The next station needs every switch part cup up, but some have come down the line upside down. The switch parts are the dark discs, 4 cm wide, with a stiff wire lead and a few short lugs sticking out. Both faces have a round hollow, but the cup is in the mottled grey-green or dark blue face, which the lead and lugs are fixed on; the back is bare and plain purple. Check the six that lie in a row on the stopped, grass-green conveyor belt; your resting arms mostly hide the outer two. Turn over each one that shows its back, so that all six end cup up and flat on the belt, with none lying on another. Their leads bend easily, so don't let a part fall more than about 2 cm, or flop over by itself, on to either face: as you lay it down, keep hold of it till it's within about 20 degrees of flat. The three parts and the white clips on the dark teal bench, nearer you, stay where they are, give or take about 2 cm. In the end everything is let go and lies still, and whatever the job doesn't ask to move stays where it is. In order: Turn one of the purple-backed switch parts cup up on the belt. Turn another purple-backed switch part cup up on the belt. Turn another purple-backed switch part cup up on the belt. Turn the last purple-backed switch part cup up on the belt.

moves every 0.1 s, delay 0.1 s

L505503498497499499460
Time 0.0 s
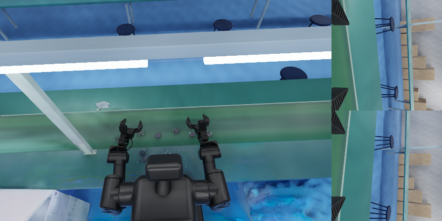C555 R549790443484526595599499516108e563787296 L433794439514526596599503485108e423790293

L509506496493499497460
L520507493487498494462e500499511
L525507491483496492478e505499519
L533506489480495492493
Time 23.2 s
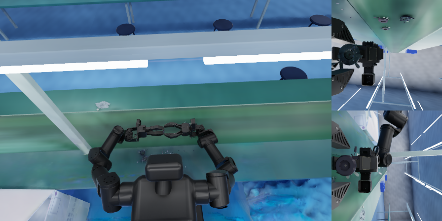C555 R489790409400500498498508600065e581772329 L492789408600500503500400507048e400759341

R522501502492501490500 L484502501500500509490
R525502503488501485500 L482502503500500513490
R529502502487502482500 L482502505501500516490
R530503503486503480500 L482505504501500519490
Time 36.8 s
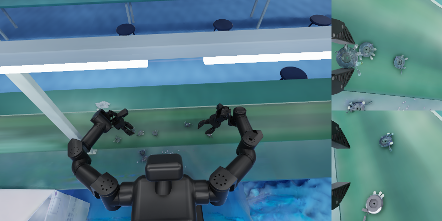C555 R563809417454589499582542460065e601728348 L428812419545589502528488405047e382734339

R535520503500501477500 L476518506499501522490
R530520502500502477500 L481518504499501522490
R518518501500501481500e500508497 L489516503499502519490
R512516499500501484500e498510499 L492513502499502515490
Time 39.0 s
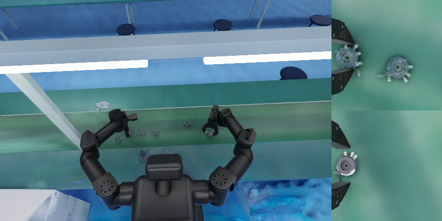C555 R579826420501600500592500461065e598732349 L416827422500600501529501404047e392734348

R500504499 L501504499
R500502499 L501503498
L501502499
L500502499
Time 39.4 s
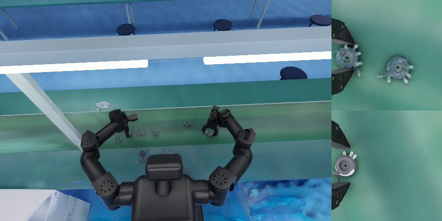C555 R579828420501600500592499461065e597732350 L416828422500600501529501404047e392735348

hold
L501501499
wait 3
R501500500500499500462 L500500499500500500519
R501500501500499500462 L500500499500500500519
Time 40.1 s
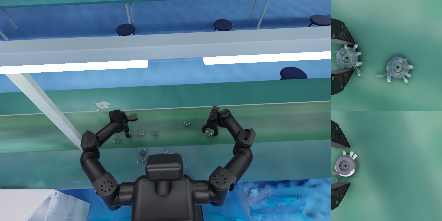C555 R578828420501600500592499461061e597733350 L416829422500600500529500404047e392735348

R500500501500500500470 L500500500500500500517
R499499501500500500488 L499500500500500500507
R499499500500500500487
R499500500500500501487
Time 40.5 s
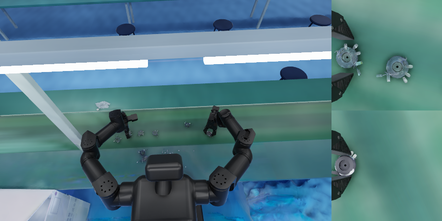C555 R579828420501600500592499462041e597732350 L416829422500600500529500404064e392735348

R498492500500499502490 L500493500500500499500
R498484500500499504490 L501485499500500497500
R491474500501498511490 L507475500501501490500
R484470500501497517490 L512470501501502484500
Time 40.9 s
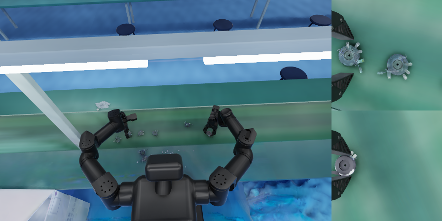C555 R577824419496600500593504463041e598731349 L417826421504600500529498404064e390734347

R476468499501496521490 L516468499502502480500
R470469498501495522490 L522468498503502478500
R463471497501495522490 L528471495502502478500
R458474497502496522490 L532474493502503479500
